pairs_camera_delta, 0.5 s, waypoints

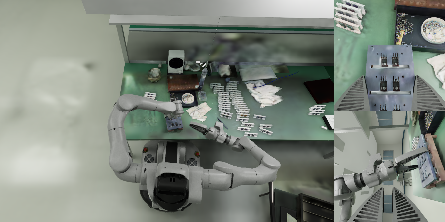R 172 93 1336, -92 -39 10, -10 48 87, 20. L 46 37 1503, -5 18 98, 98 -17 8, 112. Camera 1378, 2 -51 -86

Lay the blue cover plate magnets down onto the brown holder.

R: position x=+0 y=+0 z=+0 grip=+1 | L: position x=+2 y=+1 z=+2 rotation rx=-0.4 ry=-1.0 rz=+1.1 grip=-40
